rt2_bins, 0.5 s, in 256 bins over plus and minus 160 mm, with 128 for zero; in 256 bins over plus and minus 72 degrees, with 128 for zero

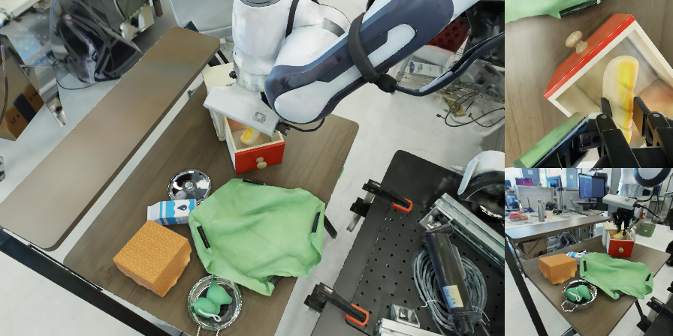R 636 -79 113, 10 -12 -99, 99 14 8, 27. Camera 359 363 730, 30 -46 -84, -84 -54 0

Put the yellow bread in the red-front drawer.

0 132 125 99 128 128 128 255
